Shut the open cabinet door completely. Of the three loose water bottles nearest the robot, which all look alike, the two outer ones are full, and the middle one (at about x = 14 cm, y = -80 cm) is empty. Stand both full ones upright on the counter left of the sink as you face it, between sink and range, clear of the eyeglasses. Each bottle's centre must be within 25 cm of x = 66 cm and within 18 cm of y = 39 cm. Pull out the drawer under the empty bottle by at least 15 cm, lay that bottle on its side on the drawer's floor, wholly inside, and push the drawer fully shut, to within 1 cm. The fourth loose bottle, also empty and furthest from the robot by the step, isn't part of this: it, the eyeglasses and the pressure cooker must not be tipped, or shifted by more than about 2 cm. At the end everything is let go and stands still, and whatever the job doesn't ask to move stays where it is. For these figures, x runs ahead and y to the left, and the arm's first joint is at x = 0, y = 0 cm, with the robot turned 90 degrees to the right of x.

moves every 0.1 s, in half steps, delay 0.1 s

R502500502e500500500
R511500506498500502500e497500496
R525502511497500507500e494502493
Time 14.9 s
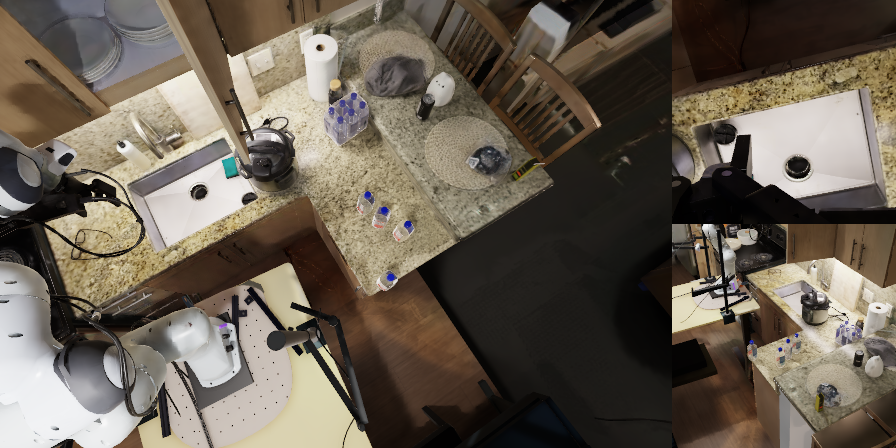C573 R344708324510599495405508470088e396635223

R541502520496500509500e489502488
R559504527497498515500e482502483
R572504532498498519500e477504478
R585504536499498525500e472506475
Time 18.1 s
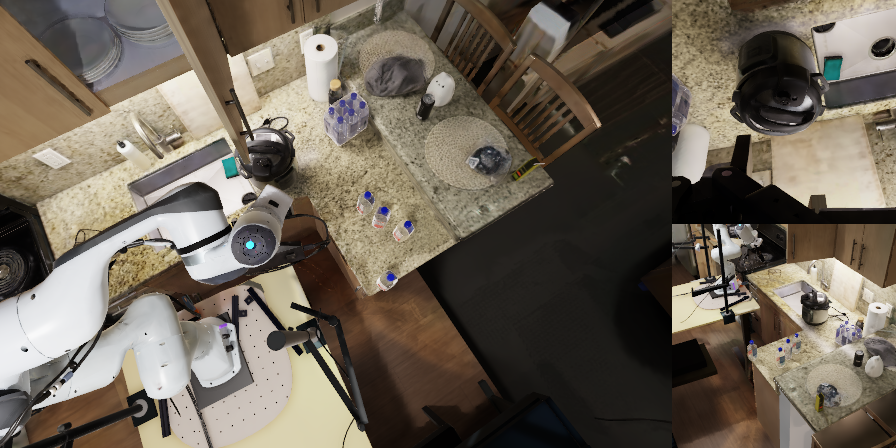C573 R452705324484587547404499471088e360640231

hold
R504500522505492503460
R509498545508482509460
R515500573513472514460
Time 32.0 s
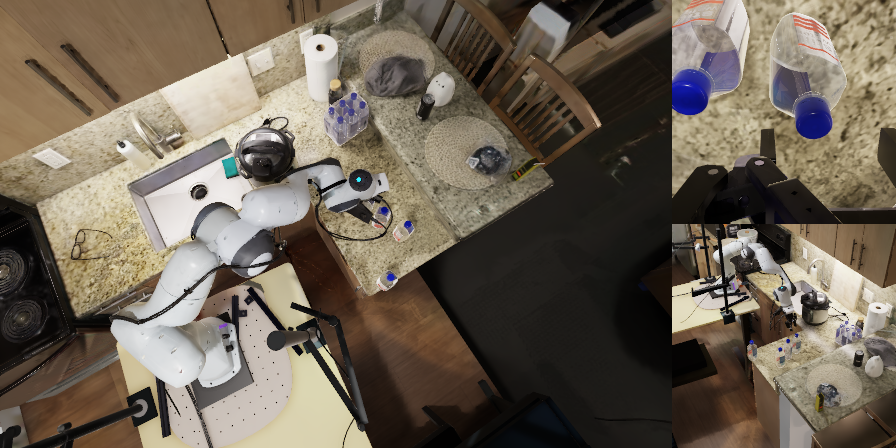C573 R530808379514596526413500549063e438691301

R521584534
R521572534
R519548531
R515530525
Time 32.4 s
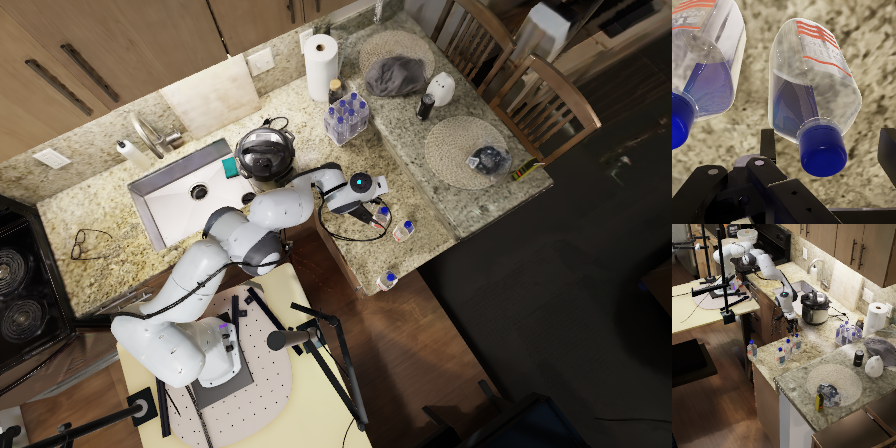C573 R531820382514596525413500549063e440701303

R510514520
R507506515
R505504513504500499460
R502506510502500500460
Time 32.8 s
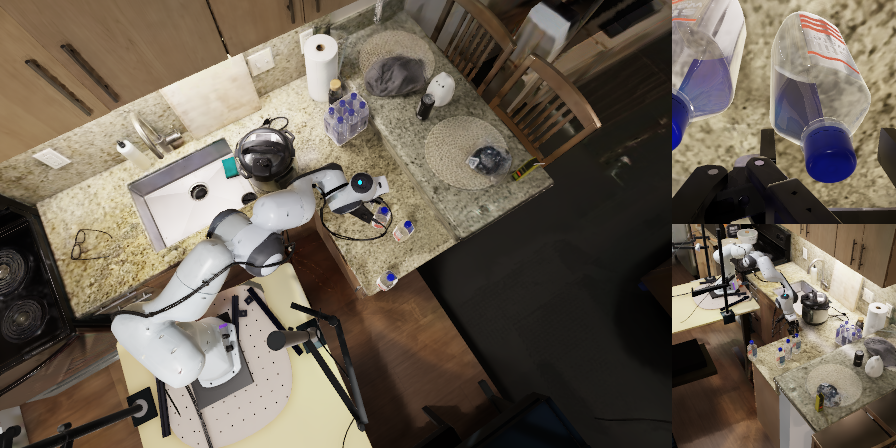C573 R532822384515595526413500549062e441706303

R502508508502500500460
R501508506502500500460
R501506504502500500460
R502502502500500500469
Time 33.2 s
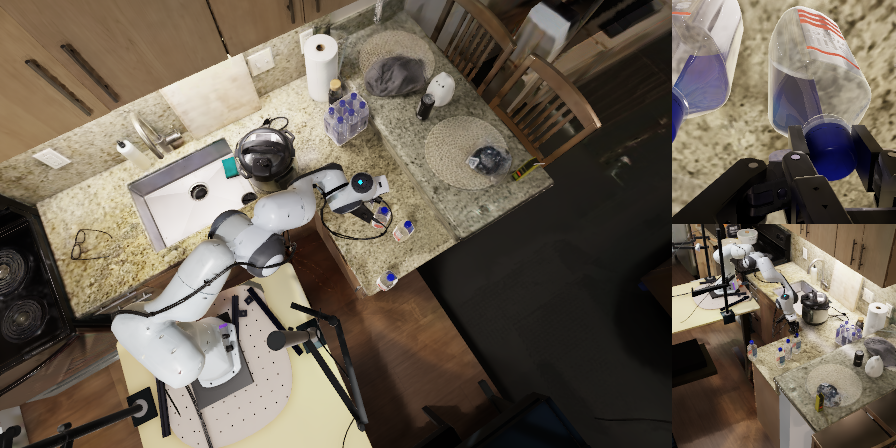C573 R533823385515595527413500549031e442707303

R496472499500498498470
R494442499500498498470
R463412487500496498470
R432380477500492500490
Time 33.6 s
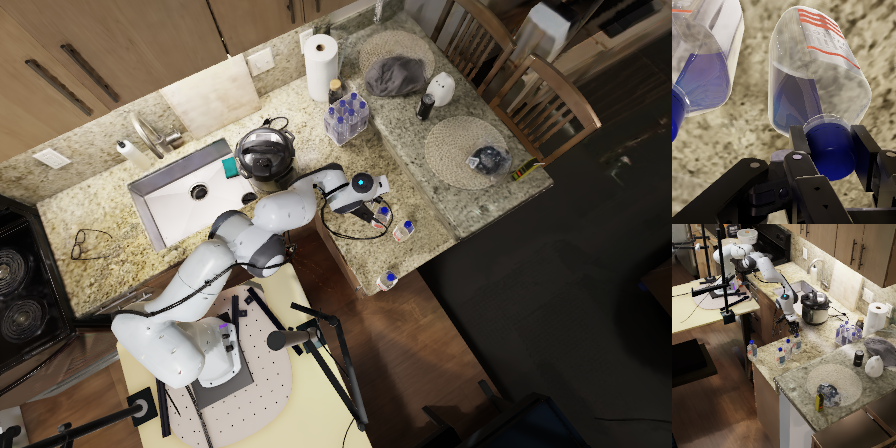C573 R533822385515595527413500549030e441705303

R394364462500490500490
R405382462500490500490
R383386448500488498490
R371392437500488498490
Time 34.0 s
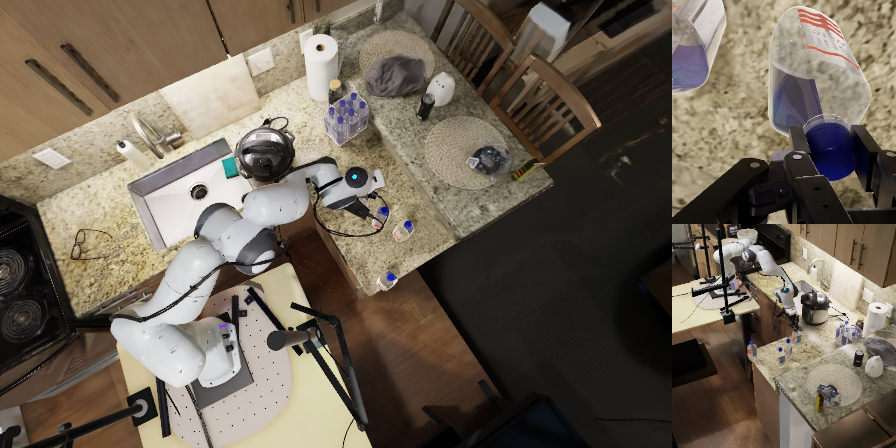C573 R525811385513595527411499546030e437692303

R396414440502490498490
R385406436502490498490
R376398431502488498490
R402410440504492497490
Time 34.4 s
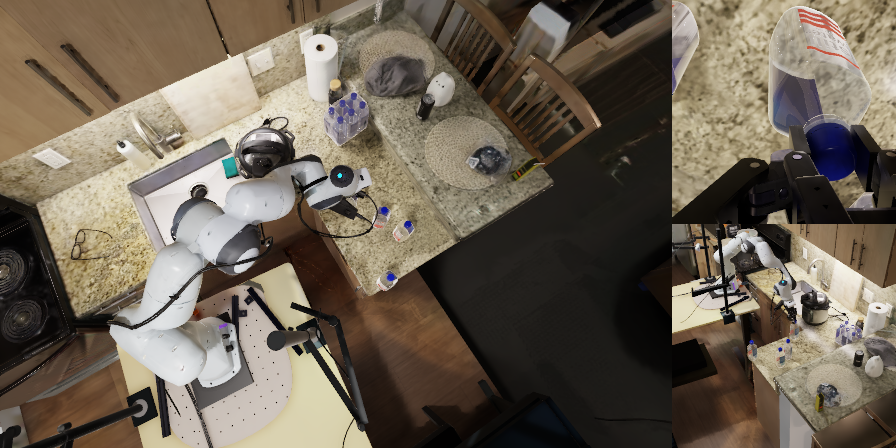C573 R512803380511596527409499541030e431677300

R387402437504490497490
R378396433504488497490
R402412440503492495490
R389404435504490497490
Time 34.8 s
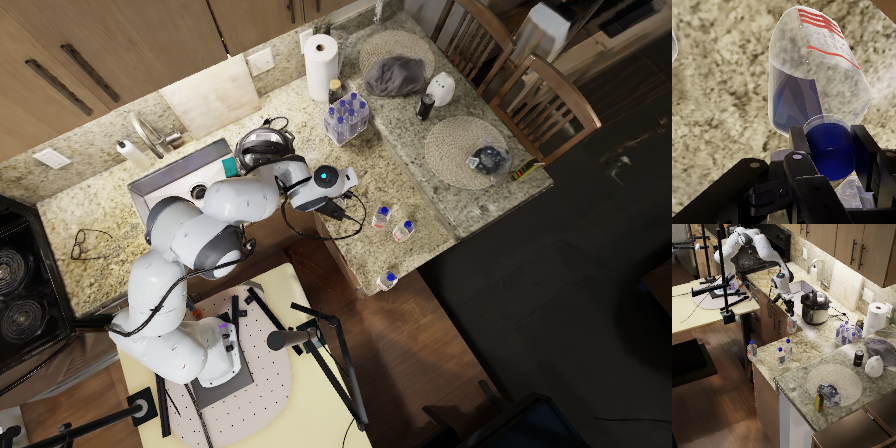C573 R498794376510596527407499537030e424665295

R382398430503488495490
R407414435503490495490
R396408429503490495490
R389402425503490495490
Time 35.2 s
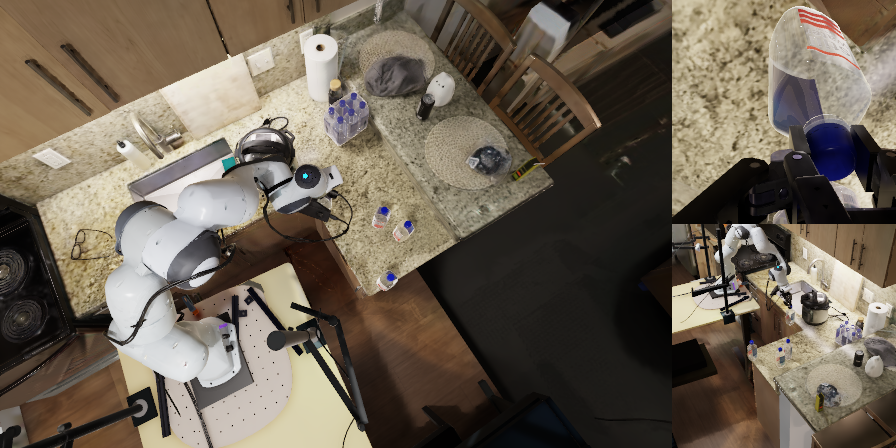C573 R485786372508596528405498532030e416654288

R373394420503490495490
R398410431505494495490
R390406429505494497490
R383406426505492497490
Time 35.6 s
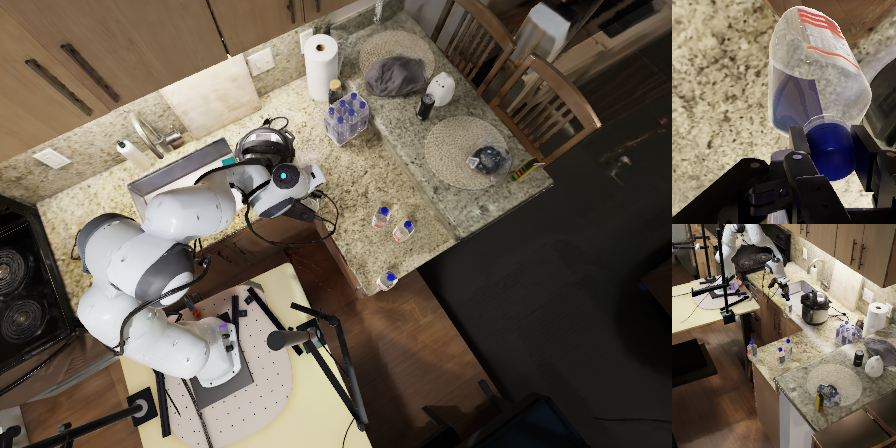C573 R471776367507596527404500526030e408645278

R382406424505492497490
R379408427506492501490
R406428440509496502490
R436448448507498503490
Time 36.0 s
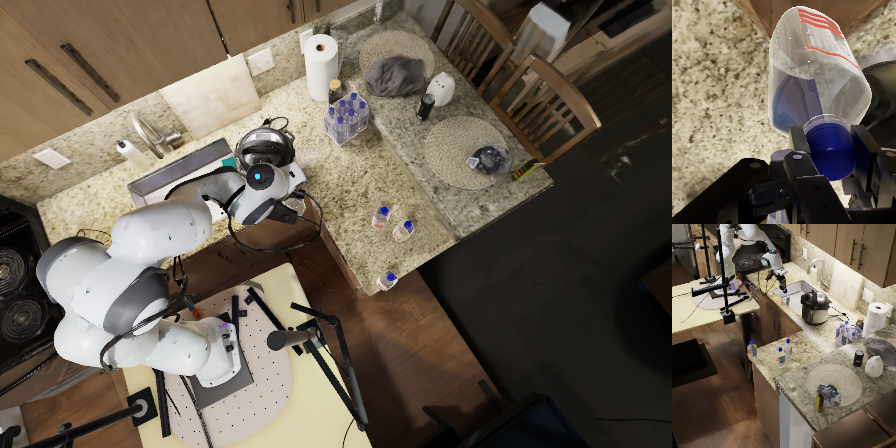C573 R458766362508596527402502521030e402638265

R461468457505500503490
R476480464
R480486471
R483486475
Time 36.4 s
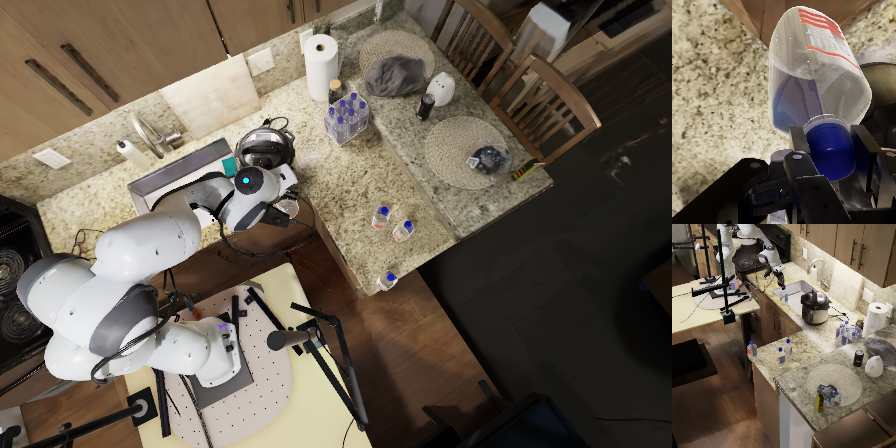C573 R453763359508596529402502521030e400636258

R483484479
R485482487
R489482494
R494486499
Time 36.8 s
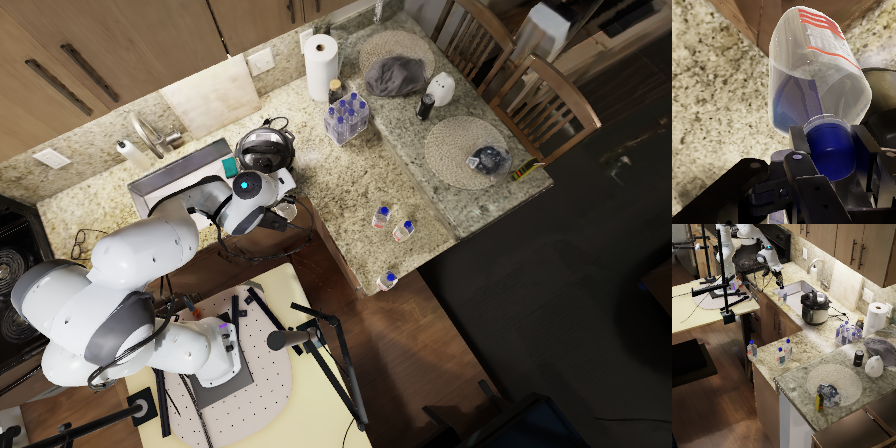C573 R452762356507595529402501521030e399635255

R500494502
R503502504
R505506503
R505506503
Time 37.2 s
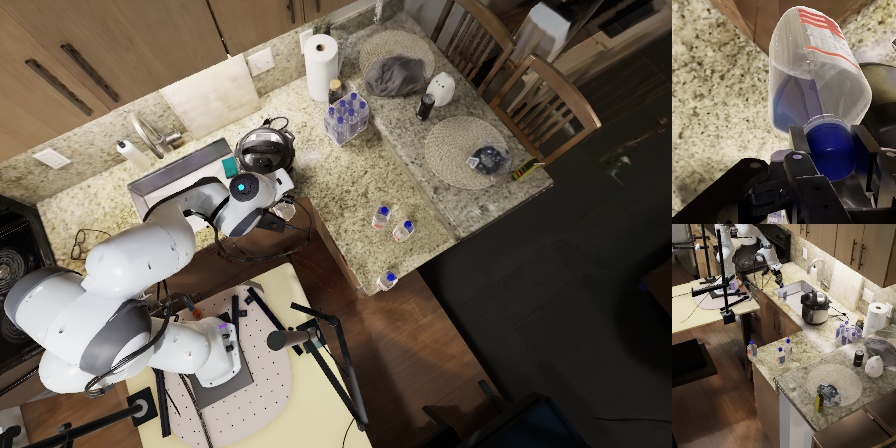C573 R451760356507595530402500521030e398635253

R505506503
R505506505
R505506505
R505506505
R505504505
R506502507
R506498507
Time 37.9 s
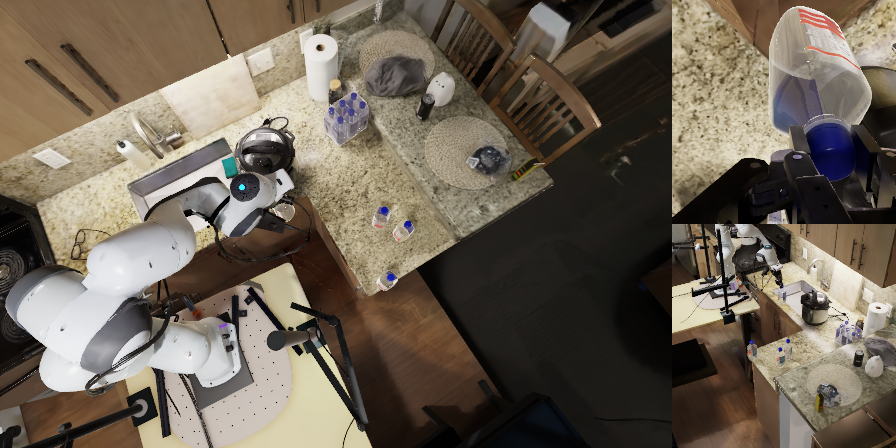C573 R451761355506595530402500521030e399635253

R503498505
R503498504
hold
hold
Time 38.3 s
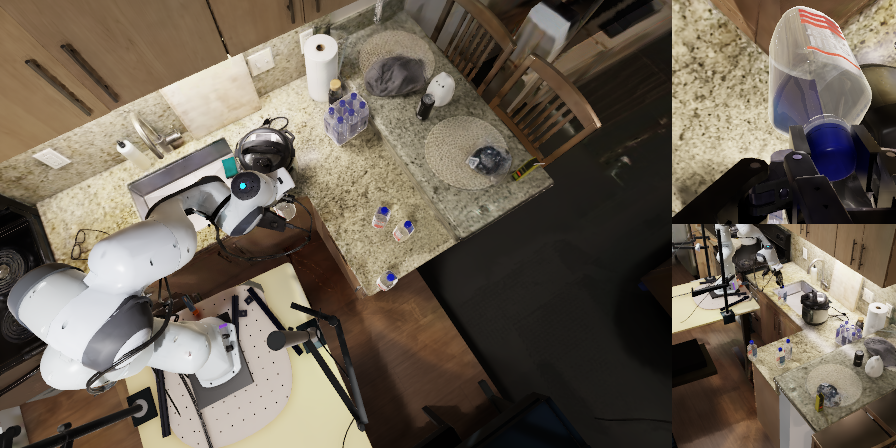C573 R451761356507595530402500521030e399635254

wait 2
R484504509500496500490e499500504
R440512537500480498490e494504522
R369528578497458495490e485508546
R279548616496430493490e471516577
R314544599499442494490e475516568
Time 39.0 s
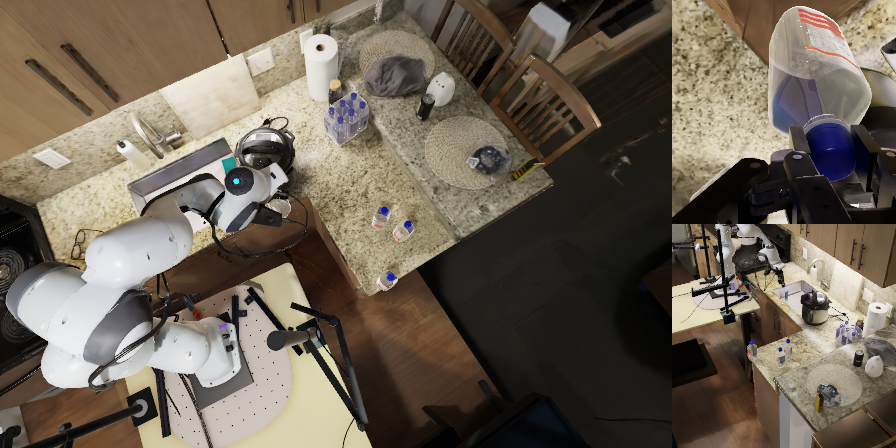C573 R442762361505596529401502510030e397635257

R254560603498428492490e459524588
R188578592500408492490e437534601
R252564567503426493490e445528581
R172582542503412495490e420540588
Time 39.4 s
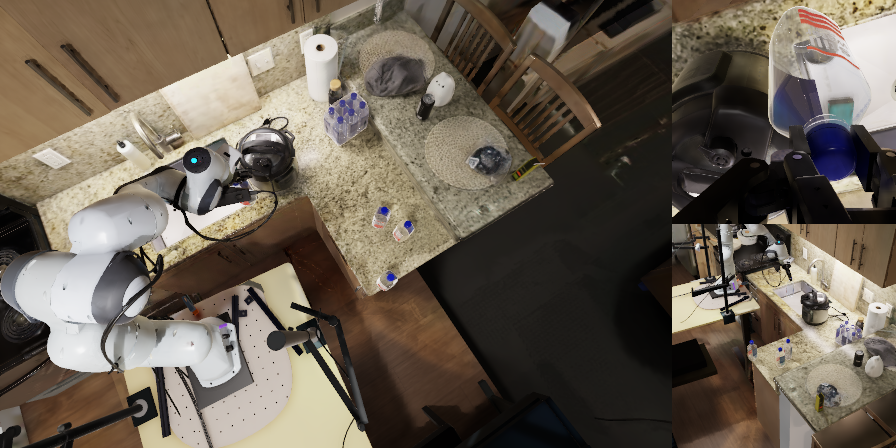C573 R402770375496596527404504471030e391638267

R280562520503438495490e441530561
R197580484504416497490e413542565
R285558485504440497490e436532546
R190580432502418502490e401546547
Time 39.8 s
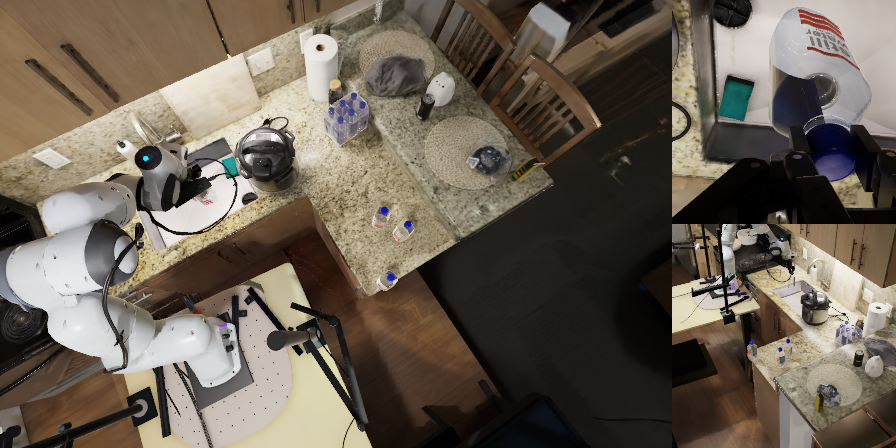C573 R359780376488597523422505437030e380643277

R276560443504440501490e427536533
R200582379503418504490e393550528
R289562406503442504490e422538518
R234580338501424506490e396552509
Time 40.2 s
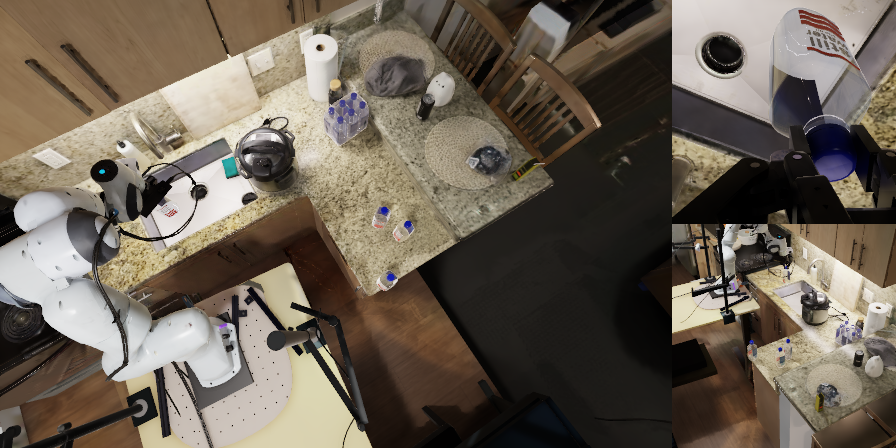C573 R318790363480597516450504413030e368648281

R317558382503446505490e424538505
R279570318501432506490e403550493
R351550369501452506490e432536496
R328560317500440508490e417546484
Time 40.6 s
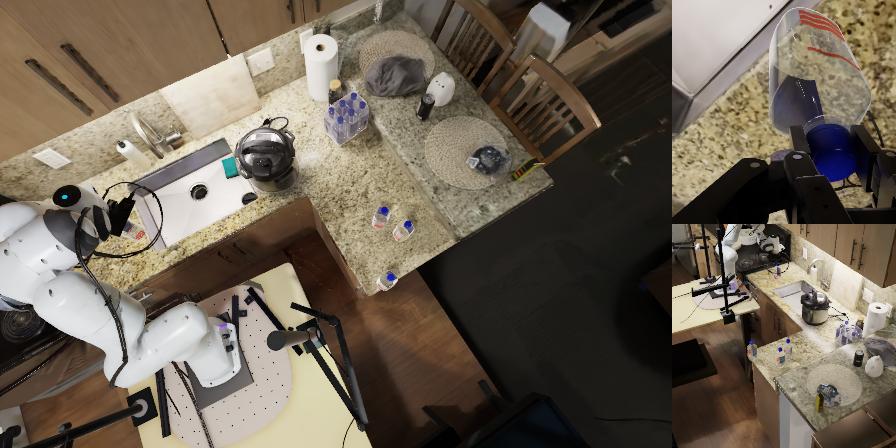C573 R284800339475597507481502402030e354654281

R330562288500438508490e413550475
R375548338500452508490e432538479
R392544342500460508490e438538476
R433532391501470506490e458528484
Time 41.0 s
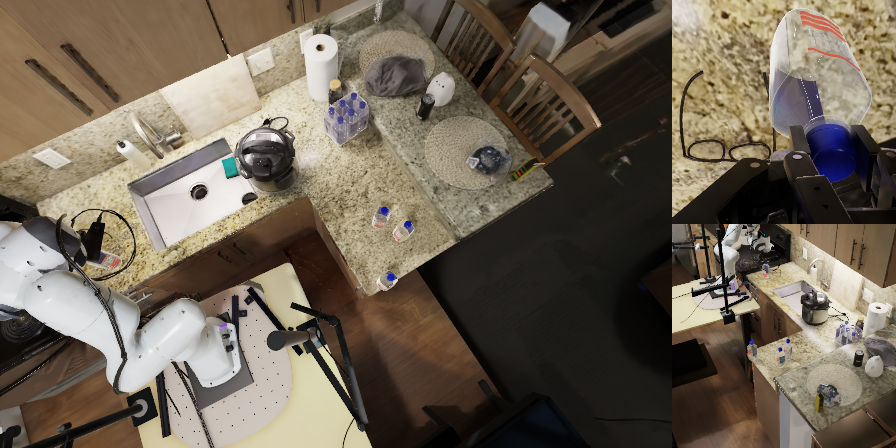C573 R261808310472596496509499400030e343660277

R464518442503482505490e476518493
R483508479503490505490
R496502501505496503490
R502498508
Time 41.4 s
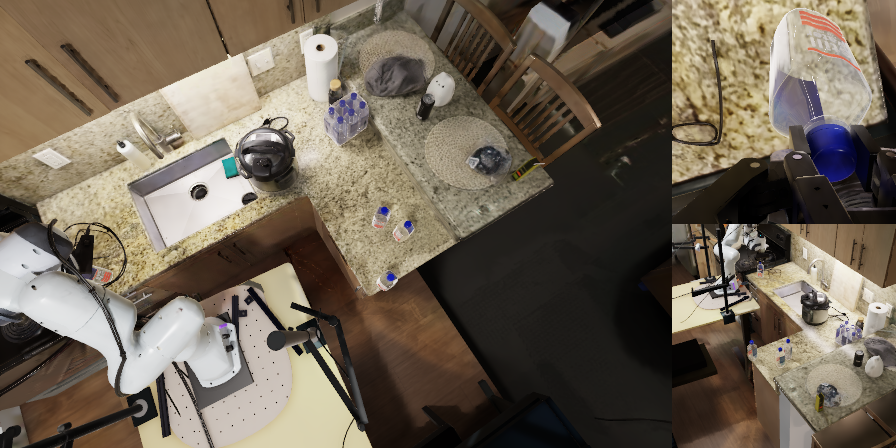C573 R254811299471595493519498402030e338663275

R501498506
R503500504
hold
R504500499
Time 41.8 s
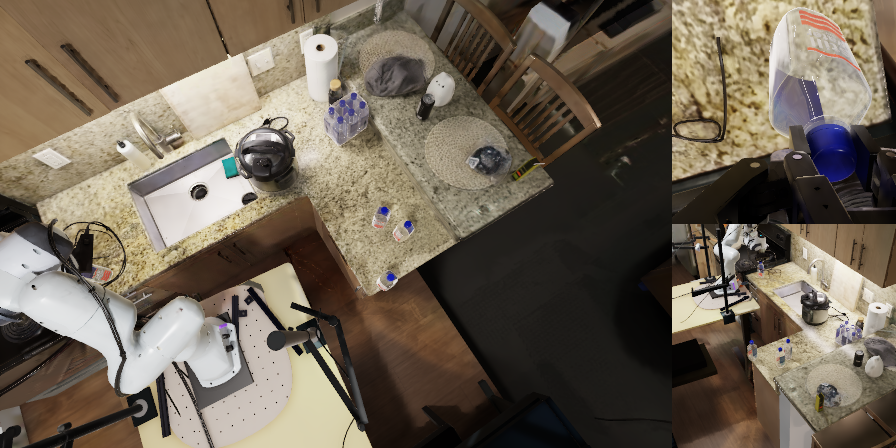C573 R254811300471595494519499402030e338663275

R505502497
R505500495
R505500495
R503498495
